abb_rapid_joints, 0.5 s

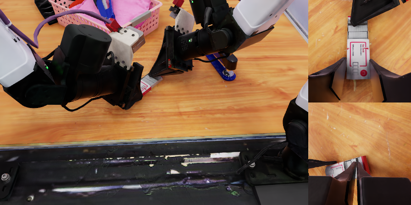R joints 29 96 30 28 -26 27, 270 -58 24, 41 72 -56, 39 -70 -60, 2. L joints -62 97 24 43 -16 -8, 209 -4 19, 63 -61 -49, -69 -72 0, 38. Camera -218 -27 437, 68 -4 -74, -6 -100 0
T_ROB_R: MoveAbsJ [28.7,95.7,30.2,27.7,-25.6,27.5], vmax, fine, tool0;
T_ROB_R: g_MoveTo 2.3;
T_ROB_L: MoveAbsJ [-61.8,96.7,24.1,43.0,-16.0,-8.4], vmax, fine, tool0;
T_ROB_L: g_MoveTo 38.1;

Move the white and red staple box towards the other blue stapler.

T_ROB_R: MoveAbsJ [28.6,95.5,29.9,26.1,-23.9,26.8], vmax, fine, tool0;
T_ROB_R: g_MoveTo 2.2;
T_ROB_L: MoveAbsJ [-68.0,84.6,12.1,41.8,-21.7,-12.4], vmax, fine, tool0;
T_ROB_L: g_MoveTo 35.4;
